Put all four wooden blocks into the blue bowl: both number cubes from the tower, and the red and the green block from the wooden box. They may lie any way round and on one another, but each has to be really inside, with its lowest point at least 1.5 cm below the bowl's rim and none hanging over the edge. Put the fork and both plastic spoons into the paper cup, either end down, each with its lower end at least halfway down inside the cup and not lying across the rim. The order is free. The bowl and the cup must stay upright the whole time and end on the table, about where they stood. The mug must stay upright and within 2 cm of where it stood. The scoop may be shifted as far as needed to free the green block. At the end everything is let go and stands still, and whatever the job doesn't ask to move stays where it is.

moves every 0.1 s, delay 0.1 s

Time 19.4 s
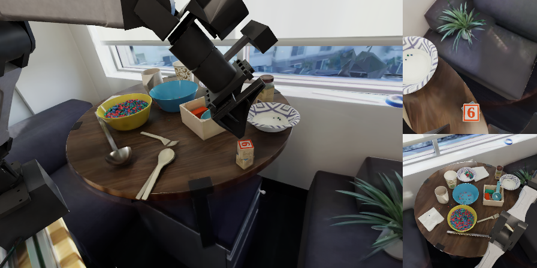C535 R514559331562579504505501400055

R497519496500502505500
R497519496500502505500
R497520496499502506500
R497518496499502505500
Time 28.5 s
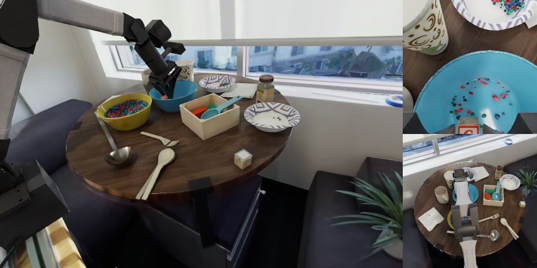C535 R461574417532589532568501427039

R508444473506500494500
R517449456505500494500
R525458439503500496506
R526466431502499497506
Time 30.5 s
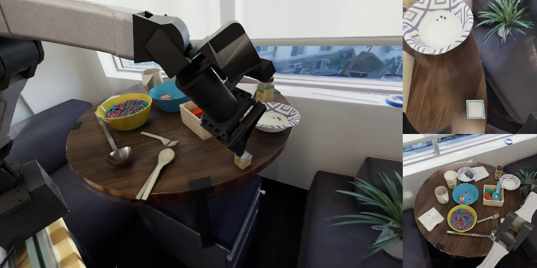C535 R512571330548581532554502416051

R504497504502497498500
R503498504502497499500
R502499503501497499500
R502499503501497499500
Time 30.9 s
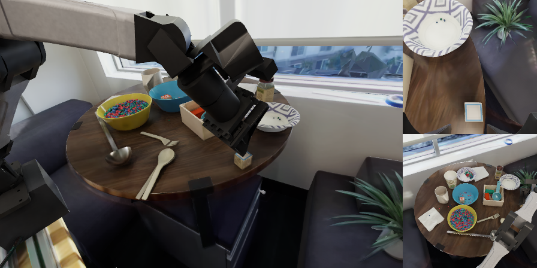C535 R513570330549580533555501416051

R500502503
R500502502
hold
hold
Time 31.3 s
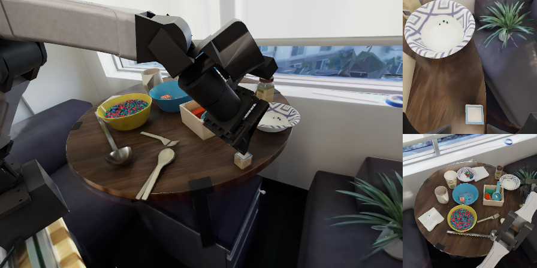C535 R513571331549580535556502417051

hold
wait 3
R509508502500499497500
R519516504500498494500
R517525504500497496500
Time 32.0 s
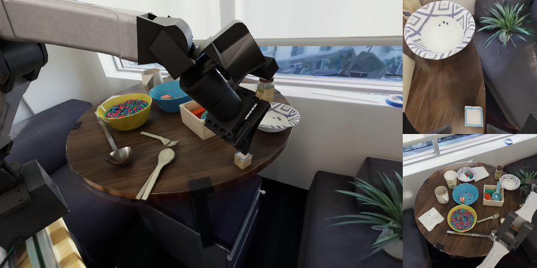C535 R516572331552578535557499418051

R507531505
R502525504500498502500
R499518504500499502500
R498511503
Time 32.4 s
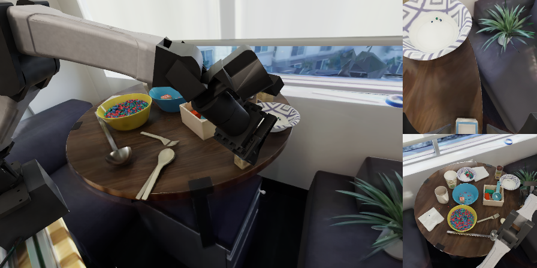C535 R518580331551578536558500419051

R498507503
R499505503
R499504503
R499504503
R499504503
R499504502500500501460
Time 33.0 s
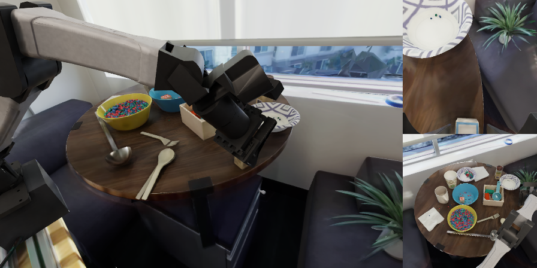C535 R518580331551578536558500419051

R497505501500500501460
R498505501500500501464
R497505501500500502474
R496504501500500502474
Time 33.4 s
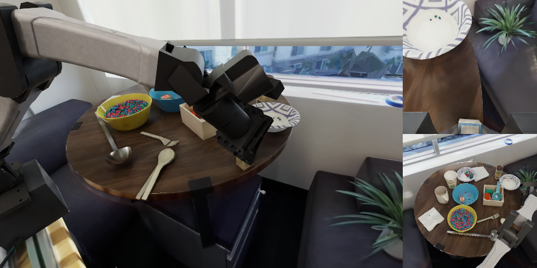C535 R519581331551578536558499419027

R497504501500500502474
R497504501
R497504501
R497504501
R497504501
R497503501
R498503501
R498503501
R498503501
R499503501
R499502500
R499502500
R500502500
R500502500
R500502500
R500502500
R500502500
R500502500
R500502500
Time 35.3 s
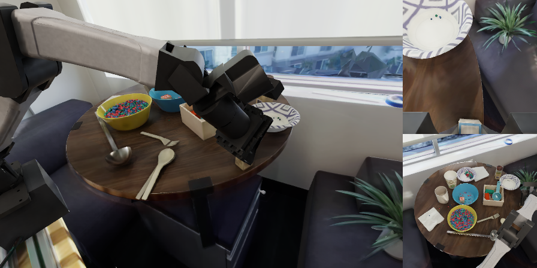C535 R518581331551578536558500419027

R504483503500501496490
R508464505500502491490
R507441518501501486490
R507418532501500482490
R506398543502500478490
R509379546502501474490
R501384551503502476490
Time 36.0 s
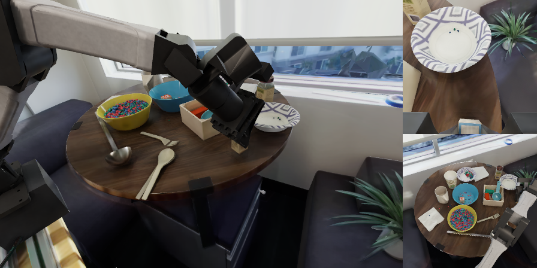C535 R517570346555574539561497421027

R494398556503502480490
R484425563503502487490
R477446568503502493490
R472461566503502497490
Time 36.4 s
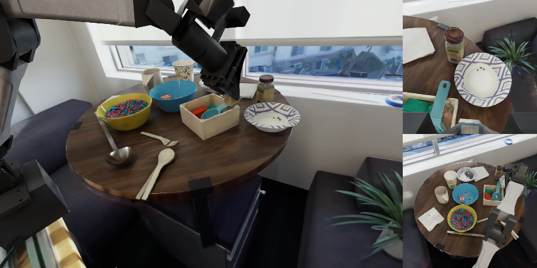C535 R512556370558570542564493423027

R470466563503503498490
R469470559503504498490
R467474557503504499490
R462481554502504501490
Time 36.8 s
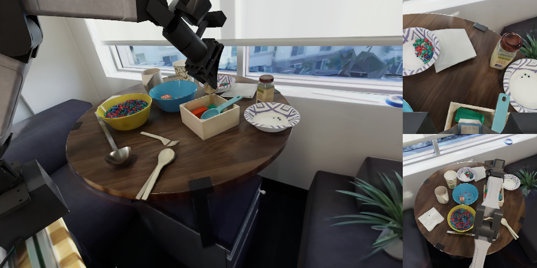C535 R499558394550575543568497426027

R459487552501505503490
R455494549500505504490
R454500548499504504490
R459504545499503503490
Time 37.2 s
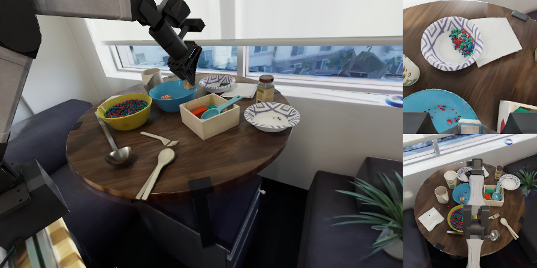C535 R480563413541582540569501428027

R464506542499502502490
R481512527499503502490
R496514514499504501490
R508505507501504498490
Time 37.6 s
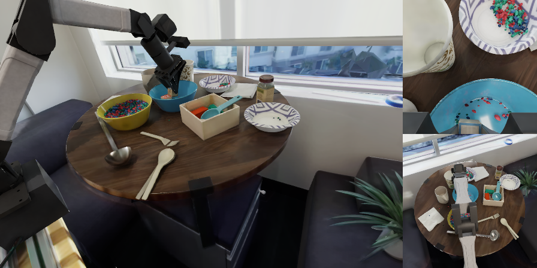C535 R464577424529590533572502431027

R516494502503505496490
R515491502503504496490
R515491501503503496490
R514491501503503496490
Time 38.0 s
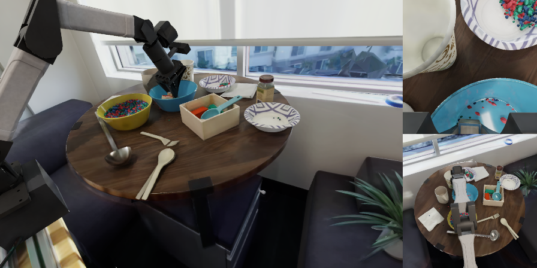C535 R465578425530590532571501430027

R513491500503503496490
R513490500503503496490
R512490500503503496490
R512491500503503496490
R511491500503502497490
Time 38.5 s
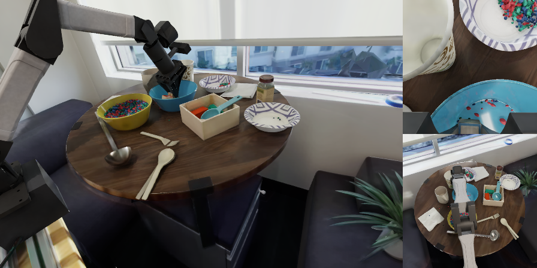C535 R466578425531589533570501429027

R507491499502502498490
R505491501
R503491502
R501491503
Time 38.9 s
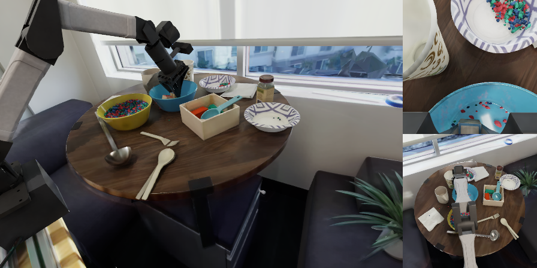C535 R468578424533589532569501427027

R501492504
R501492504
R500492503
R499495502
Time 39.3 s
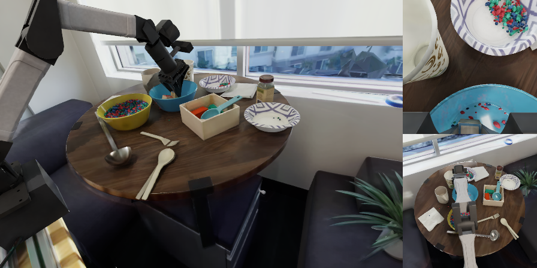C535 R469577424534588533569501427027

R498496501
R499496501
R499496501
R499497501
R499497501
R499497501
R499497501
R499497500
R500497500
R500497500
R500497500
R500497500
R500497500
R500497500500500499515
R500497500500500499515
R500498500500500500515
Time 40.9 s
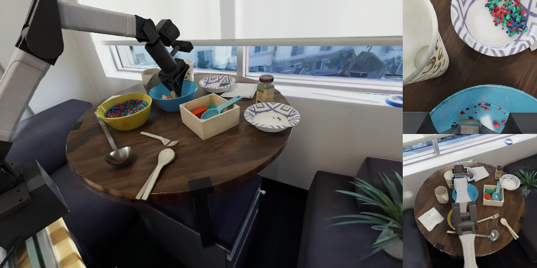C535 R469577424534588533569501427042

R500498500
hold
hold
hold
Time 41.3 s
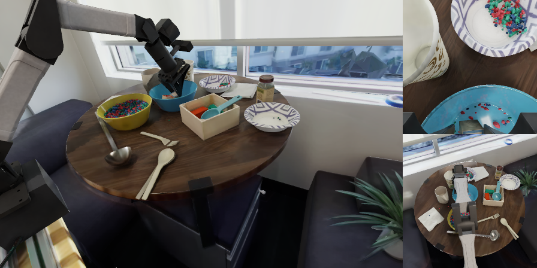C535 R469577424534588533569501427041

hold
R500481498503500498500
R499462497506500497500
R498447491508499497500
R498443485510498498500
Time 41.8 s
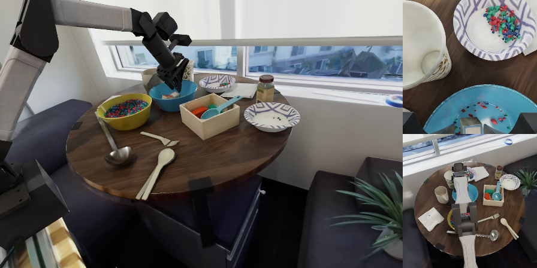C535 R468566424537585537569502427041

R510455465510500501483
R520470446509501504483
R532489432507503506479
R538501429506503506493
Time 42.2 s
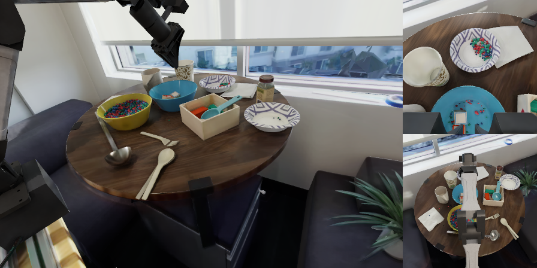C535 R477546410543577547564510424017

R535524439504502508490
R530541450502501510505
R521560467499499512500
R516580480497498515507
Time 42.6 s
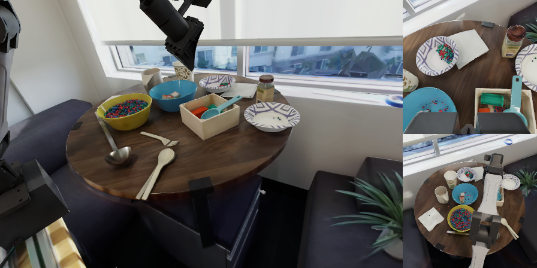C535 R491546388546576546556516419003

R505585496496497516500
R497578505496496515500
R493558506497496512500
R493548504497497510500
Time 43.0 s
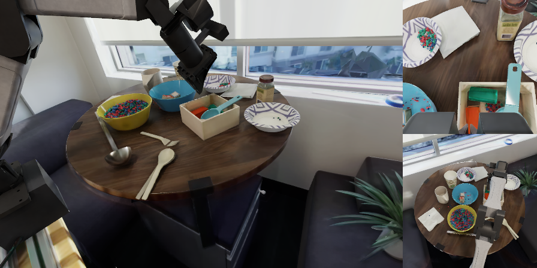C535 R493562386536582544555519419003

R494540504498497508500
R494535504498497507500
R494532504498497506500
R494531504499497506500
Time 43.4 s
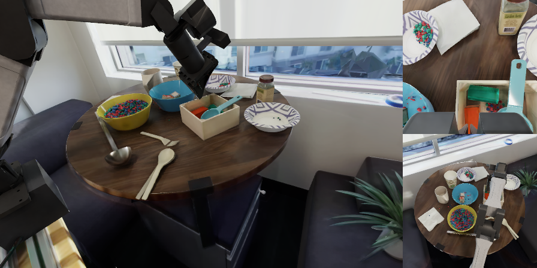C535 R493565387535583544555520419003

R494531504499497506500
R494531504498497506500
R494529503498497506500
R495521502499498504500
R496510500
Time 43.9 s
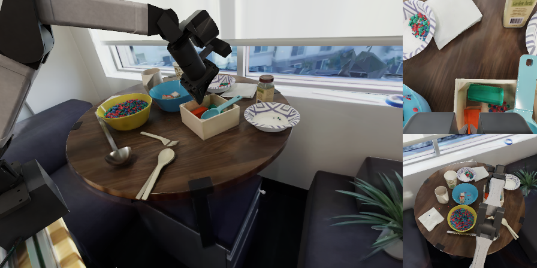C535 R491572388530585543555522420003

R499502499
hold
R501497499
R500498499
